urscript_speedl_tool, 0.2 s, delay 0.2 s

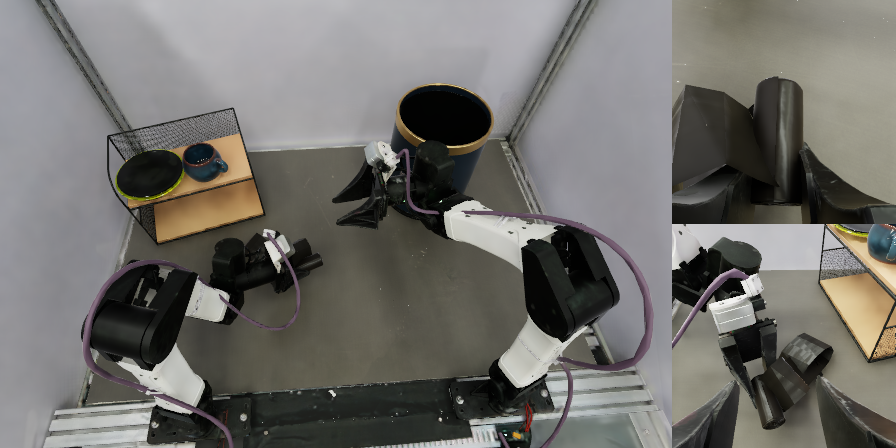R 7 607 435, -99 1 -13, -13 3 99, 54. L -80 792 398, 87 23 43, 45 1 -90, 27. Camera 858, 0 84 55, 100 0 0

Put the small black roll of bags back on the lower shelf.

speedl(in_tool([0.000, 0.000, 0.000, 0.00, 0.00, 0.00]), a=5) # right
rq_move(96) # right
speedl(in_tool([0.092, 0.021, -0.067, -0.14, -0.03, -0.48]), a=5) # left
rq_move(255) # left
